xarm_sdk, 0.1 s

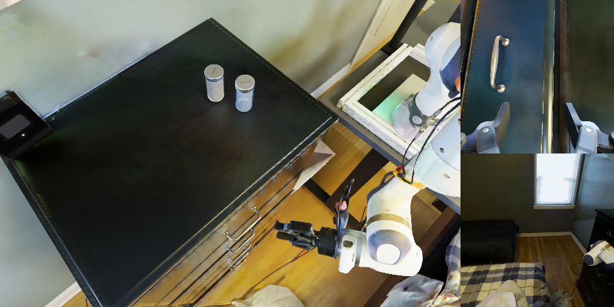R 612 -51 -244, 51 -82 -28, 5 -29 95, 62. Camera 831 -2 616, -29 -34 -89, -75 66 -1
arm.set_servo_cartesian([612.0, -50.7, -244.1, 106.1, -6.5, 30.1])
arm.set_gripper_position(597)

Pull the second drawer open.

arm.set_servo_cartesian([623.8, -31.1, -297.1, 103.7, -8.2, 32.4])
arm.set_gripper_position(592)
